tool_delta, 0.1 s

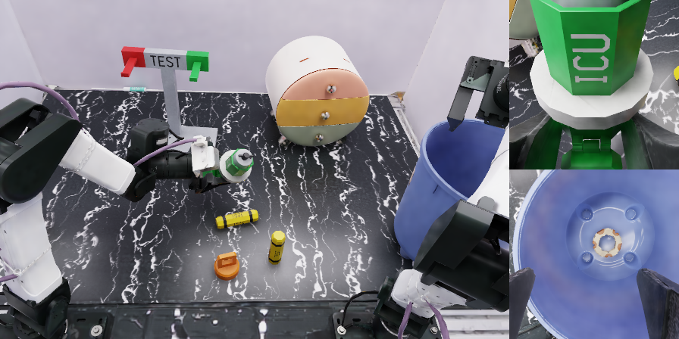R 409 381 480, 28 76 59, 91 -2 -41, 85. L -28 611 577, 95 19 23, 12 47 -87, 46. Camera 708, 4 72 69, 100 -6 0

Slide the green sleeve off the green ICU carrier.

R501439485527507460501 L499498499501500500489
